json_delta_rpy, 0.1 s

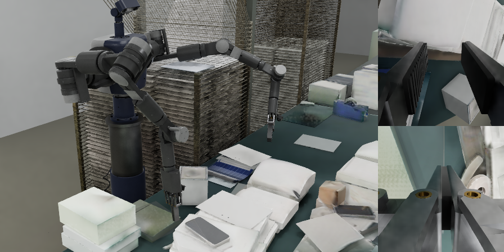R 429 -409 79, 15 -9 -99, 84 -52 17, 0. L 678 196 216, 7 -70 -71, 5 -71 71, 32. Camera 943 -1677 951, -32 88 -34, 94 34 0

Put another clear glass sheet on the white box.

{"right": {"position": {"x": -0.3, "y": -0.3, "z": -2.5}}, "left": {"grip": 0.45}}
